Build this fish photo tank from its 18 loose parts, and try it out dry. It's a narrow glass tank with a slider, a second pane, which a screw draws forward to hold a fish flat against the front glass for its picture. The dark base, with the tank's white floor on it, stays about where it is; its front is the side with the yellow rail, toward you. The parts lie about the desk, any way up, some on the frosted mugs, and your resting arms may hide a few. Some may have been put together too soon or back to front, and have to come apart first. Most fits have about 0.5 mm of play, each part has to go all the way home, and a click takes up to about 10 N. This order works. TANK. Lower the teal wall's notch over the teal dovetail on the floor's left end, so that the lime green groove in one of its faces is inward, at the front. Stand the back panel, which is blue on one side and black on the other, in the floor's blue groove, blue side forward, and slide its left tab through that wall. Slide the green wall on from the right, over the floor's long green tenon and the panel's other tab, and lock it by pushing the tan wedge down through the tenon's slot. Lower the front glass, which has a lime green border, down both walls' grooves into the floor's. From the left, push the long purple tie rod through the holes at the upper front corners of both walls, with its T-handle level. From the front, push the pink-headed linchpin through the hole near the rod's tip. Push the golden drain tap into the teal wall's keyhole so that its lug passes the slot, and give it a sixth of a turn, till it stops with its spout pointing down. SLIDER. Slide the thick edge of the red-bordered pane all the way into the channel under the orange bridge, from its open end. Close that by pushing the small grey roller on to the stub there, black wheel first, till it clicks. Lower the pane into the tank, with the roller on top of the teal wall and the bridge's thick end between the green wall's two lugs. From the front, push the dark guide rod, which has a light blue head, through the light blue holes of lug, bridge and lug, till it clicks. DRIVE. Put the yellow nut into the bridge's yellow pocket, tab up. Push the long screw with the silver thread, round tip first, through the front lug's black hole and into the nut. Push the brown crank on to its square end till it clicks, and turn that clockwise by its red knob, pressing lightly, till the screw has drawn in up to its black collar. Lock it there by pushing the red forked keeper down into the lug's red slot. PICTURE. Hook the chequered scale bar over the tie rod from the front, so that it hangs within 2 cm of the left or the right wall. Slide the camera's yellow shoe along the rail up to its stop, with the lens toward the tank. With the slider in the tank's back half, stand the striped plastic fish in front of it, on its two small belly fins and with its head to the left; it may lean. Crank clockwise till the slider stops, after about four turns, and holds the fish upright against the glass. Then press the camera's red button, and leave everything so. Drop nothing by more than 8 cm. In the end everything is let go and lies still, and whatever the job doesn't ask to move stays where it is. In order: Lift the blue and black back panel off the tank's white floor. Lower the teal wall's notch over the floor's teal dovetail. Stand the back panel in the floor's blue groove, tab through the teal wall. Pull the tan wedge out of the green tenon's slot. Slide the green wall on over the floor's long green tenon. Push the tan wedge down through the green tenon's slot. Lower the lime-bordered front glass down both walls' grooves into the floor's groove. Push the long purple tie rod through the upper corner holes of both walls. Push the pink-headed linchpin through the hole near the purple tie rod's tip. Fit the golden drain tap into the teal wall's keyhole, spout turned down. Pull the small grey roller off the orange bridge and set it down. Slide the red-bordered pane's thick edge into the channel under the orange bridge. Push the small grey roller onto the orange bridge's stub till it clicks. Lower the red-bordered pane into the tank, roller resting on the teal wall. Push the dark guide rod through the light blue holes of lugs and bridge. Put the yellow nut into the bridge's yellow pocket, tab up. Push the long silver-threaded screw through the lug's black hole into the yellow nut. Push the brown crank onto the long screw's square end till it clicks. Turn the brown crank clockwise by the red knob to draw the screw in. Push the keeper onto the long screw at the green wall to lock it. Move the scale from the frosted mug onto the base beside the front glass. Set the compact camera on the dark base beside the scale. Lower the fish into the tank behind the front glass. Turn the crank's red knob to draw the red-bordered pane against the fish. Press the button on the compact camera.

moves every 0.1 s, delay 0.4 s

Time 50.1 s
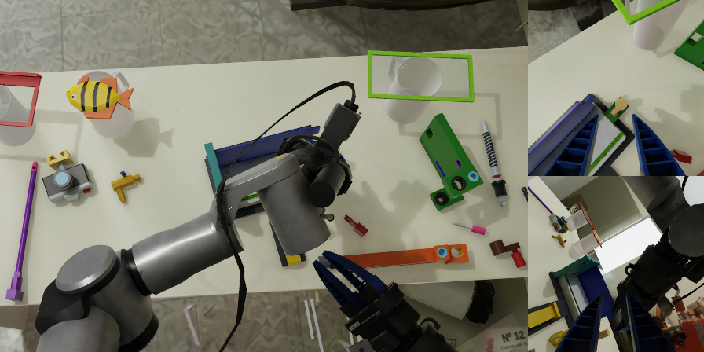C574 R519737287428493569536411529029e580708180 L526757335528580553587502451041e450700267

L498500501
L498501501
L498500501
hold
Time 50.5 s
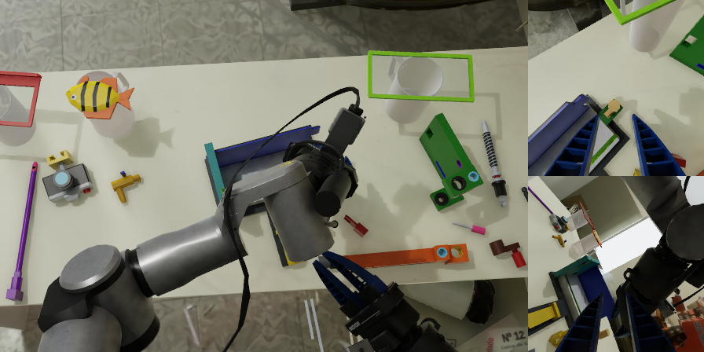C574 R519737287428493569536411529029e580708180 L528758334529580553587501451041e451700267

hold
hold
hold
L502506503
L504512507
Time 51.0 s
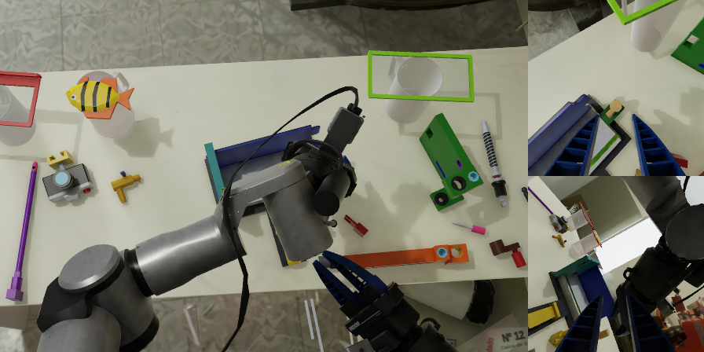C574 R519737287428493569536411529029e580708180 L527758334528580553588501452041e451700267

L507516508
L512515507
L510512505e511493506
L509508503e507492507
L505503502
L503502500
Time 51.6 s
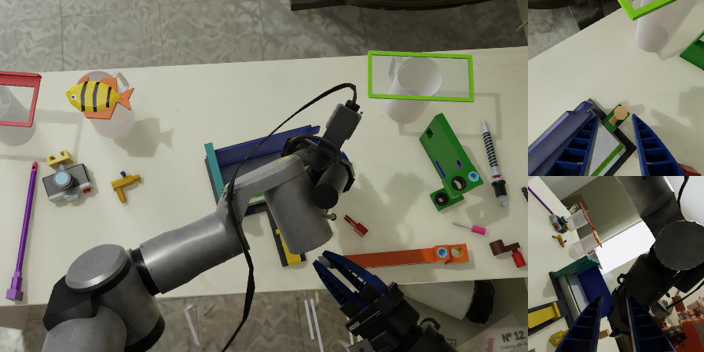C574 R519737287428493569536411529029e580708180 L527763338528580554588502452041e453700267

L505501498499501499465
L505500498499501499465
L505499498500500499479
L503499499500500500489
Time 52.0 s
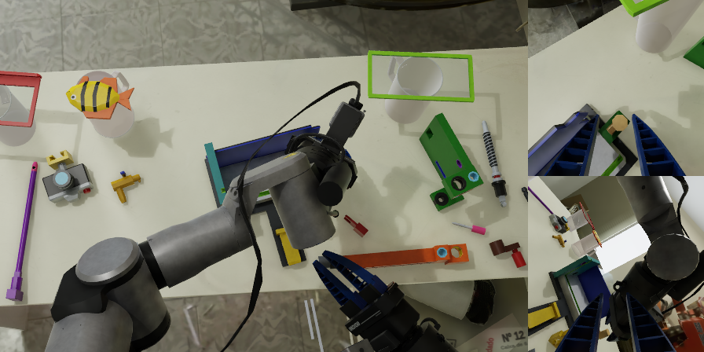C574 R519737287428493569536411529029e580708180 L529766340527580554588502452041e455698269

L503500499500500500489
L503499499500500500489
L503495499
L502490499
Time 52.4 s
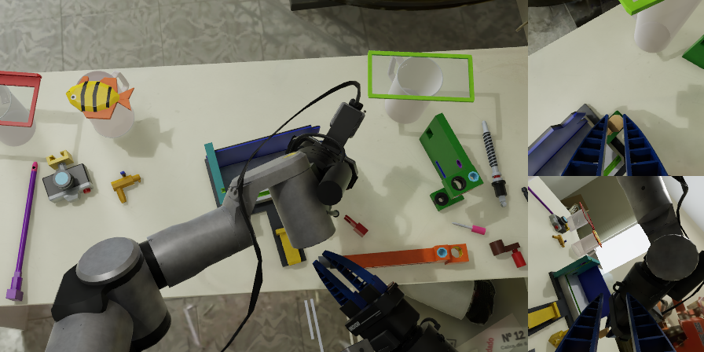C574 R519737287428493569536411529029e580708180 L529767339528580553587501452018e455698269

L502487500
L501488500e493490508
L500488500e493489509
L499487501
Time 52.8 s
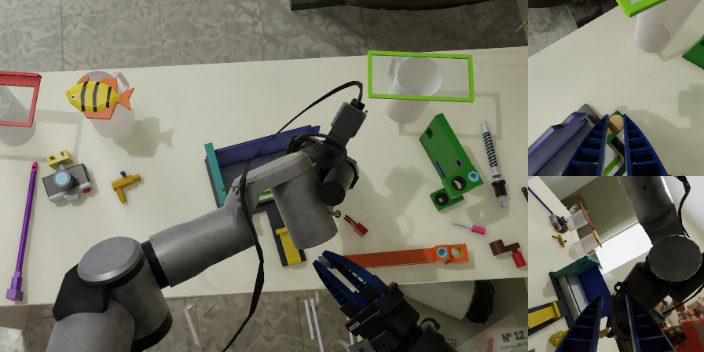C574 R519737287428493569536411529029e580708180 L529765339527580553587502452018e456697269

L498488501
L498489501
L495493502
L495498503
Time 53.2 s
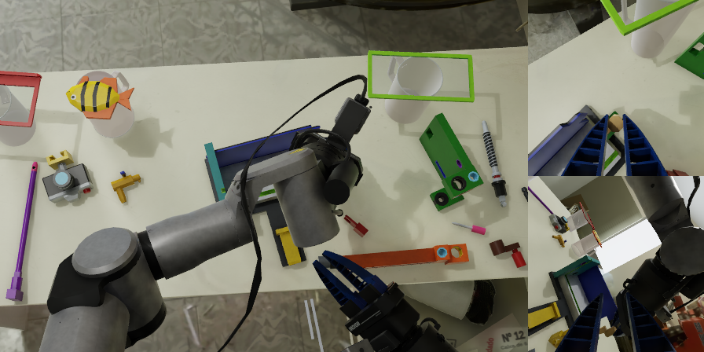C574 R519737287428493569536411529029e580708180 L530760339528580553587502451018e455695271

L495500503
L495500502
L495500502
L495501502
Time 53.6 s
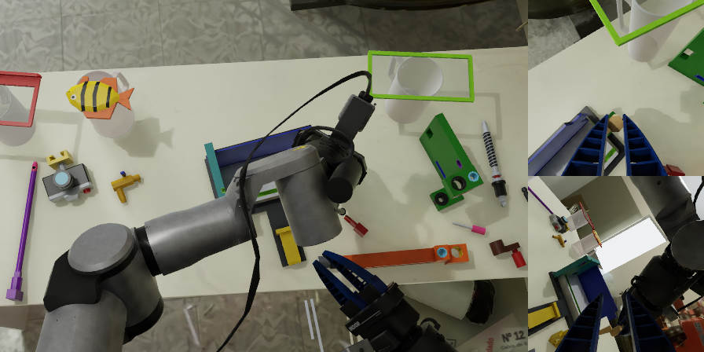C574 R519737287428493569536411529029e580708180 L531757338529580553587501451018e454693272

L497501502
L498500501
hold
hold
hold
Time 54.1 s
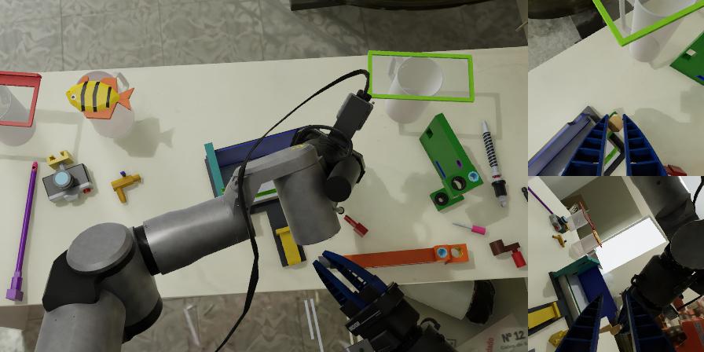C574 R519737287428493569536411529029e580708180 L530757339528580553587502451018e453693272

hold
R507503503498501502509
R514506507495503504509
R527513512489505507505
R536517515485506509500
R546523520482507511500
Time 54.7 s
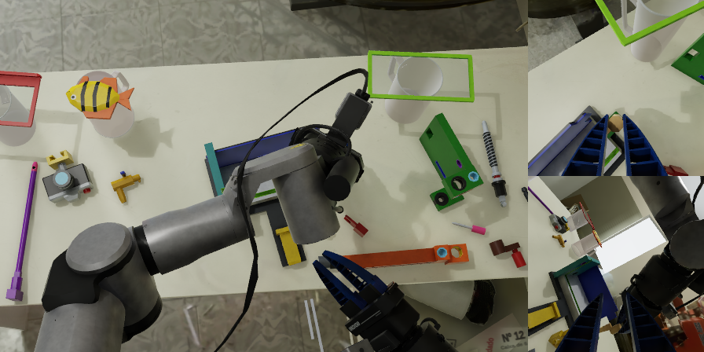C574 R520737287428493569536412529031e580708180 L530757339528580553587502451018e453693272

R552525523480508513500
R555527524479510513500
R555526524480510513500
R554526524480511513500
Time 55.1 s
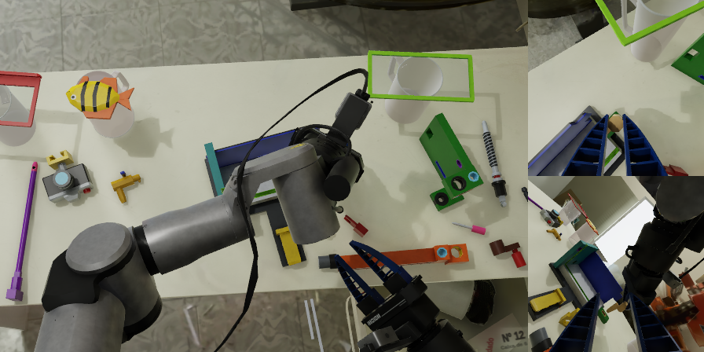C574 R531743291434497575551424541037e584707182 L530757339528580553587502451018e453693272

R555526525480511513500e515499518
R550521530481510513500e517498524
R547515537483510512500
R535508538486507510500
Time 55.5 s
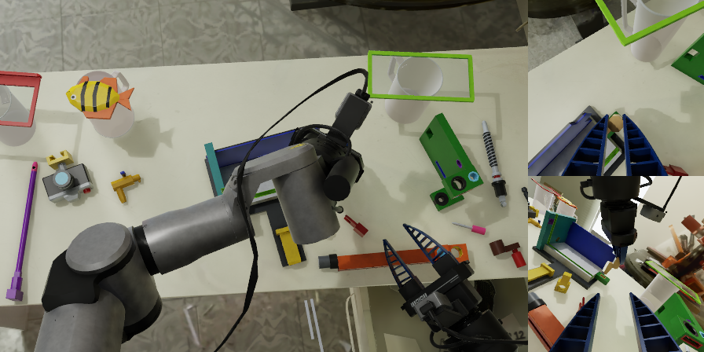C574 R554754300446507584572452551037e591706188 L530757339528580553587502451018e453693272

R526506536489505508500
R518503531492504506500
R514502527494503505500
R509502518496502504500
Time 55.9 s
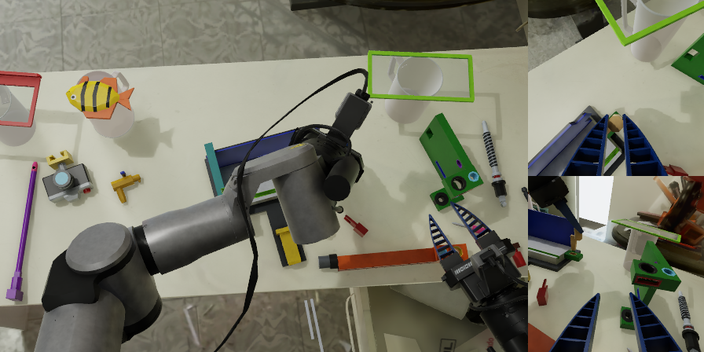C574 R574762312456520587586483548037e599705197 L530757339528580553587502451018e453693272

R507501512497502502500
R503501505
R501499502
hold
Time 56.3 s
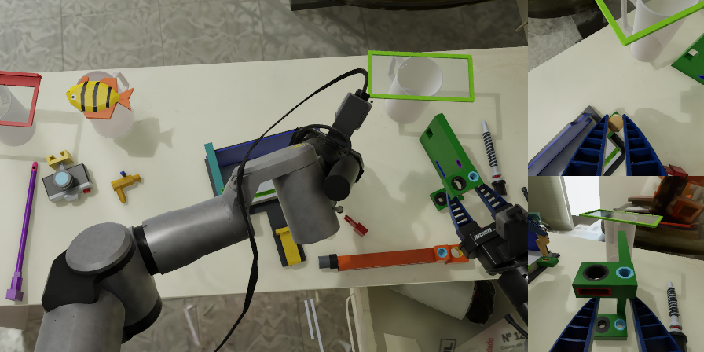C574 R582763323459525587590498543037e604703208 L530757339528580553587502451017e453693272

hold
hold
hold
R497502507
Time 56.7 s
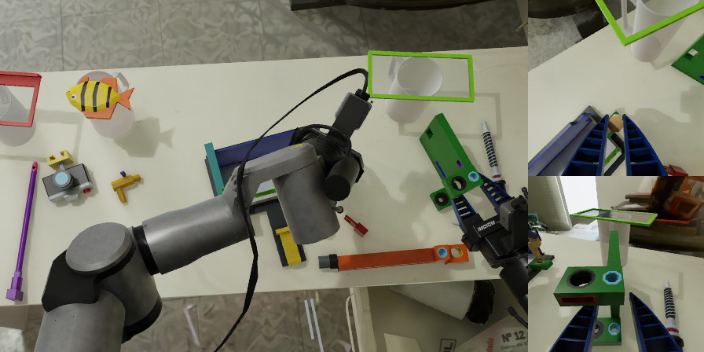C574 R583764325459526587591500542037e605703211 L530757339528580553587502451017e453693272

R494504513
R491504517
R490505518
R492504514
R494503510
R497502506
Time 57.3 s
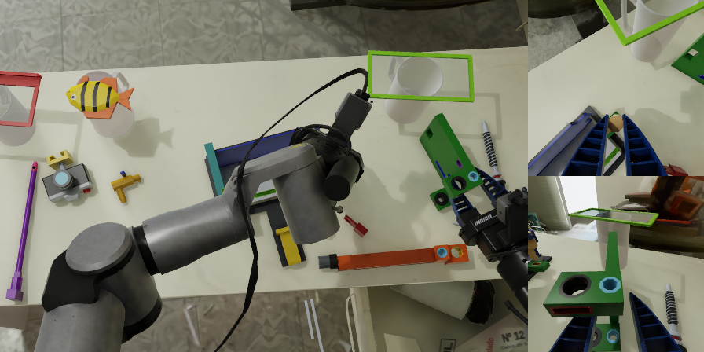C574 R582764329460527587591500542037e604704214 L530757339528580553587502451017e453693272

R497501503
R498500501501500500462
R498500500501500500462
R500500501500500500477
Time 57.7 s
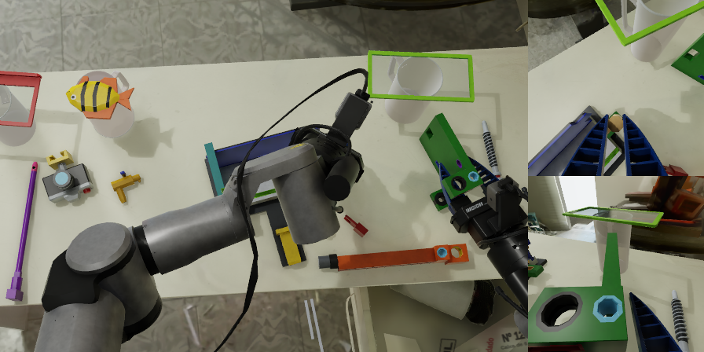C574 R580766334460527588591500542037e602705218 L530757339528580553587502451017e453693272

R501500501500500500487
R500499501500500499487
R500500500500500499486
R500492499
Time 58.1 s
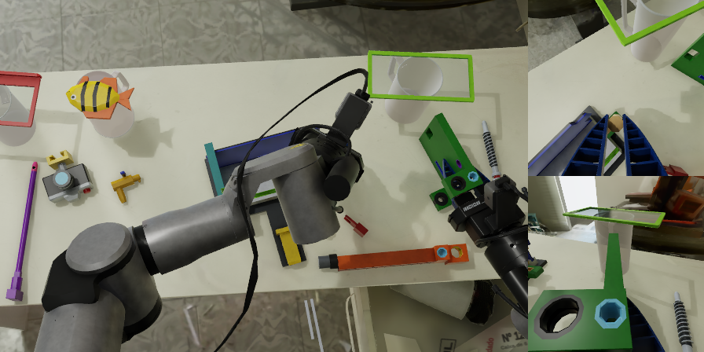C574 R579766334460526588591500542014e601706219 L530757339528580553587502451017e453693272

R500485500
R500480500
R499480500
R499489500
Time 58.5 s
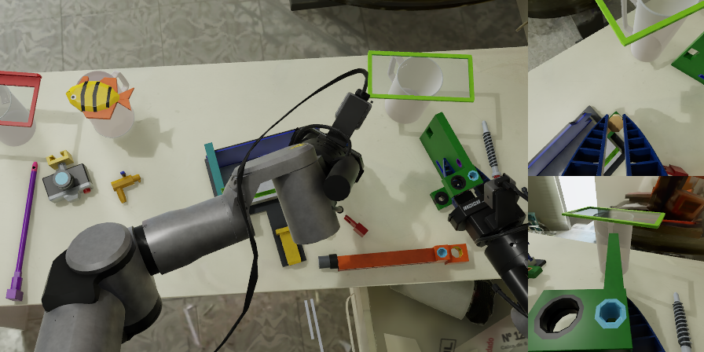C574 R579766335460527588591499542014e602705219 L530757339528580553587502451017e453693272

R498496500
hold
hold
hold
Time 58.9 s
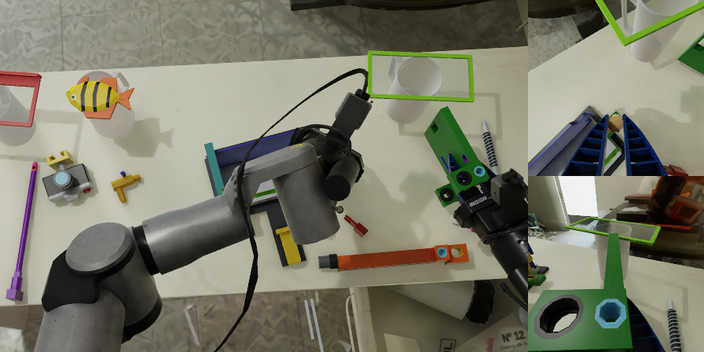C574 R580759335460527588591499542014e606702216 L530757339528580553587502451017e453693272

hold
hold
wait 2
R499499498497502504490 L494498498501501499490
R497498496494503507490 L488495497502501497490
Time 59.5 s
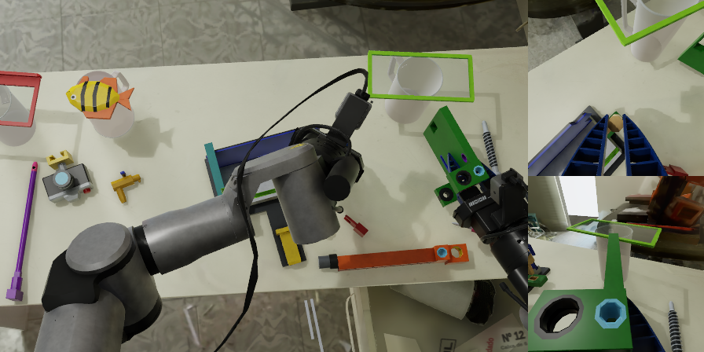C574 R579759335460527588591499542014e606702216 L530757339528580553587502451017e452693272

R493497493489505511490 L475489494505502495490
R491496491485507515490 L468484491507503494490
R488494488482510518490 L455480487508504492490
R487495487480512520490 L449475483508505490490
R485495488480513520490 L443474483507504490490
R486496491479514519490 L445473482507505490490
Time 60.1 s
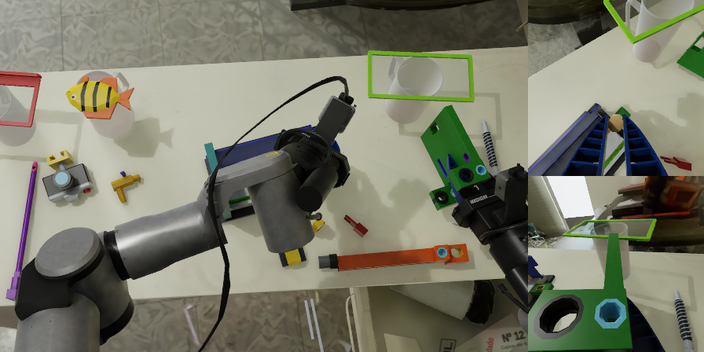C574 R578758333462532587592518534014e610698215 L523753338534576556586499449017e441694270

R485494497480515519490 L445472482506505492490
R485495501480515518490 L444473483505504493490
R483496504481517518490 L445481484504504493490
R484496508482518516490 L443492483502503495490
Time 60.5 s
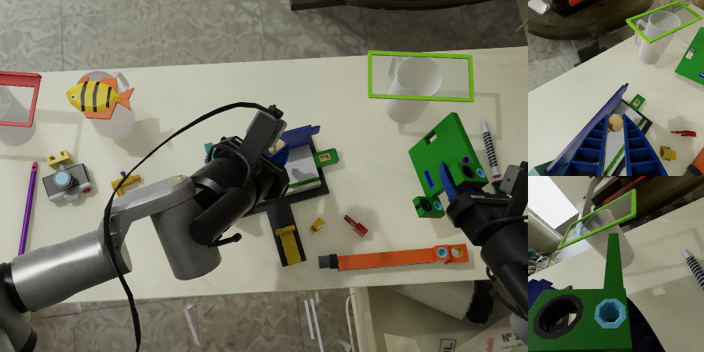C574 R574757328468546583585553504014e617689216 L503742332549563561582492443017e412690259

R482497510482520517490e493500526 L449504484500502497490
R481496512482521516490e489504527 L456514485499502498490
R480496512483521515490 L466517488498501498490
R479496514484523516490 L471515491
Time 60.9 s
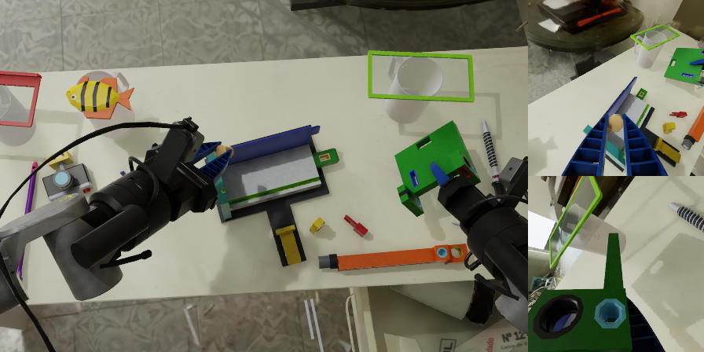C574 R569757328474562574562570464014e620684224 L480731326560552561576486436017e391675244

R480496513485525515490 L482509494499500500490
R479497511485526514490 L487507496
R477497510486526513490 L494503498
R477497510486526513490 L497502499
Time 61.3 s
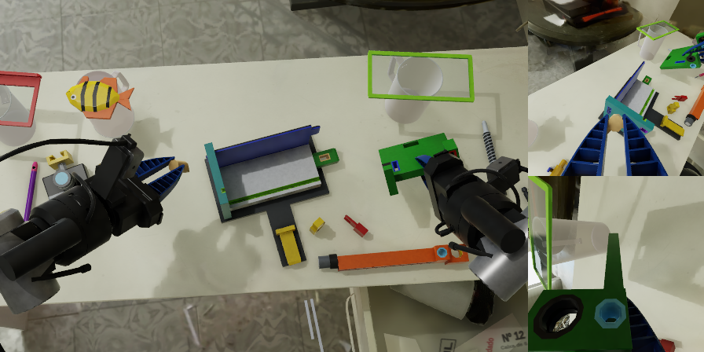C574 R562758331479575563527566430014e615687234 L464735321564550559574482435017e385663238

R476498509487527513490
R477498509488528512490
R476500508488529511490
R477500508488529510490
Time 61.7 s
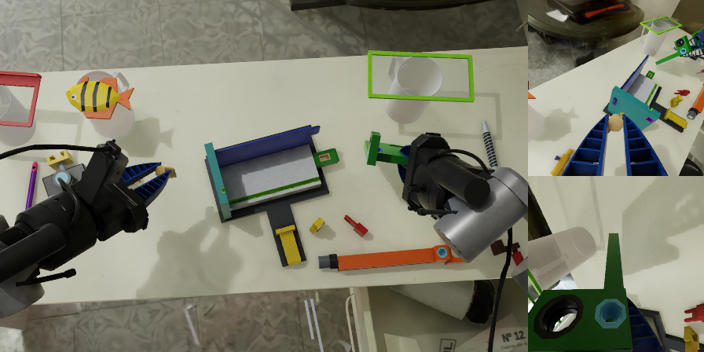C574 R555758334486585551482548414014e604694243 L460737320564550559574482435017e385660237

R477500508489529509490
R478500509490529509490e458505516
R480501508492525508490e463503512
R482502506493522507490
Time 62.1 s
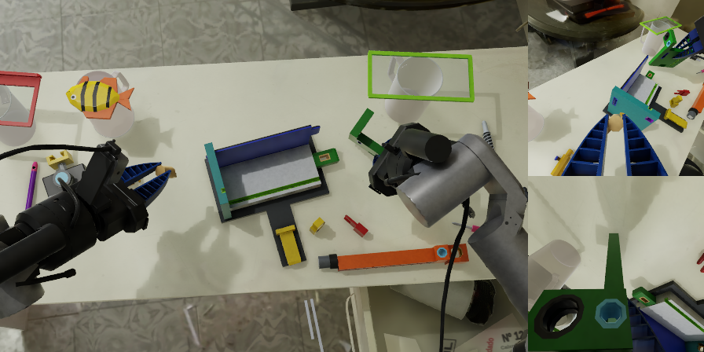C574 R547759336490591539439526425014e591699252 L460737320564550559574482435017e385660237

R488501505494518505490
R490501505495515504490
R494500504497510503490
R495500503498506502490
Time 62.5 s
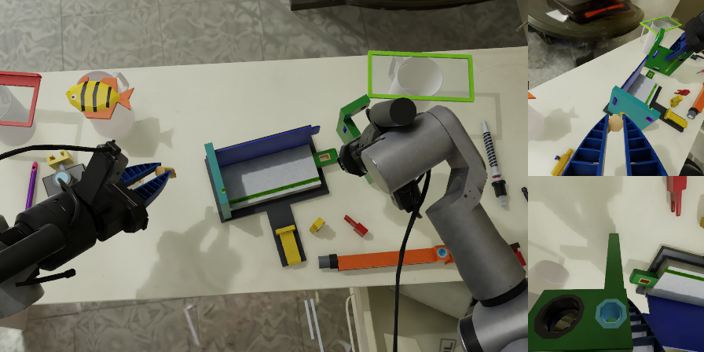C574 R539760339492595530412508453014e576700259 L459737320564550559574482435017e385660237

R498500502499504501490
R498499501
Re502497503
Re503497503
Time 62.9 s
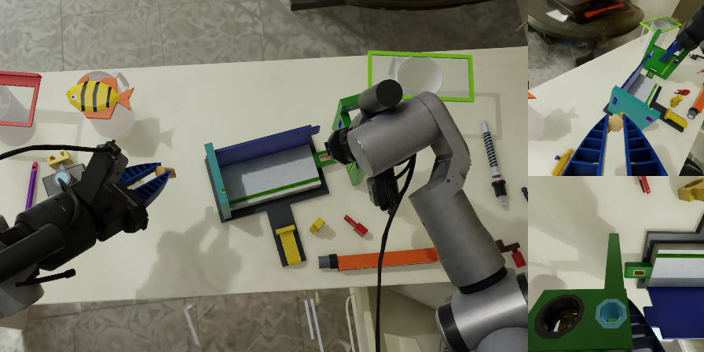C574 R536761341492596526404500471014e570699262 L459737320564550559574482435017e385660237

R501499502
R500499502
hold
hold
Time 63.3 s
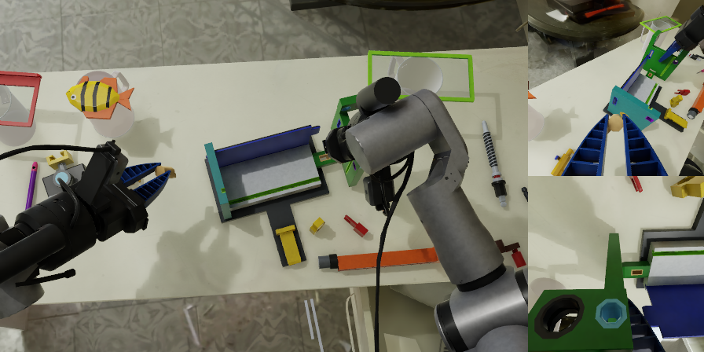C574 R535761340492596525404499474014e570698263 L459737320564550559574482435017e385660237

hold
hold
hold
hold
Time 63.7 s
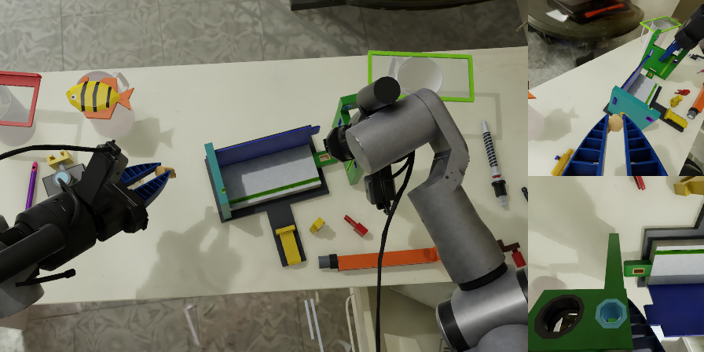C574 R535761341492596526404499473014e570698263 L459737320564550559574482435017e385660237

hold
R499499499500499499490
R497499497499498498490
R495500497
R494500498
R494500498
R494500498
R494500497e504497502
R494500497e505496503
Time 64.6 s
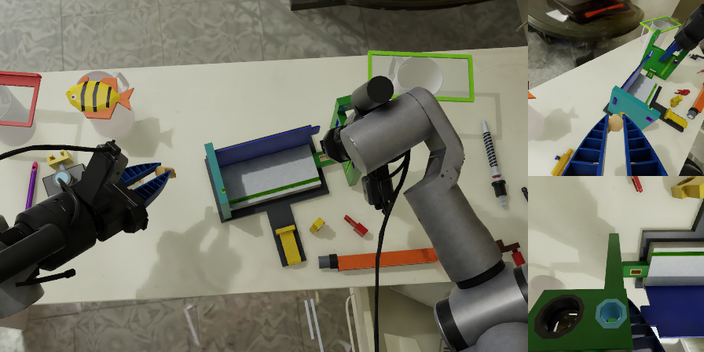C574 R534761340493597525404501472014e569697264 L459737320564550559574482435017e385660237

R497499499
R498499499
R498500499
R497500499
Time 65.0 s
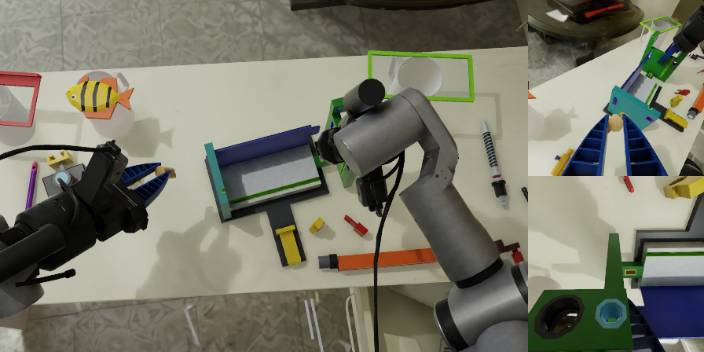C574 R532761340494597525404501472014e569697264 L459737320564550559574482435017e385660237

R498499499
R498500499
R498500499
R498500499
R498500499
R498500499
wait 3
R497500499
R495500498
R495500498
R495500498
R495500498
R495500498
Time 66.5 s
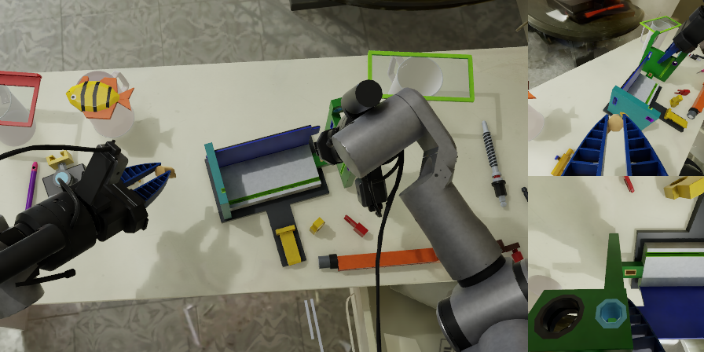C574 R532761340494597525404501472014e570696264 L459737320564550559574482435018e385660237

R495500498
R495500498
R496500498
R496500498
R495500499
R496500499
R497500499
R502500501
R502500501
R502500501
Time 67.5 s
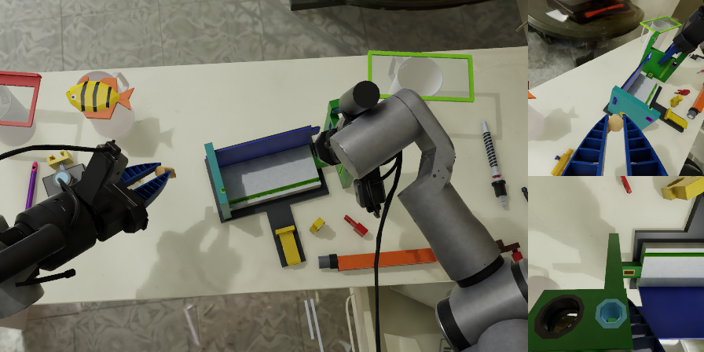C574 R531761339494597525404501472014e569696264 L459737320564550559574482435018e385660237

R502500501
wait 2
R498500499500501501490
R494500498
R493500497
R492500496
R493499497
R492500497
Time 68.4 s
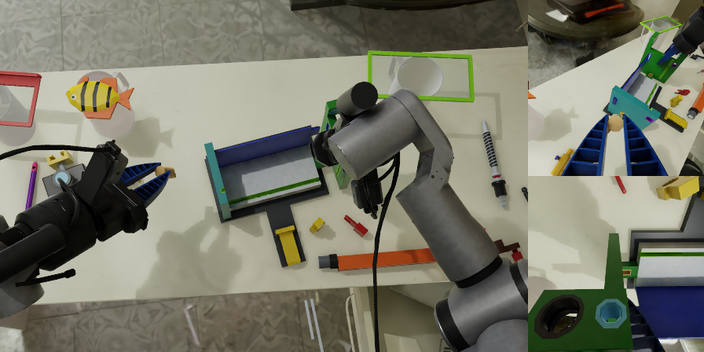C574 R530761339493597525404500472014e569696264 L459737320564550559574482435018e385660237

R491500497e503496503
R491499497e503495504
R495499498
R497500499
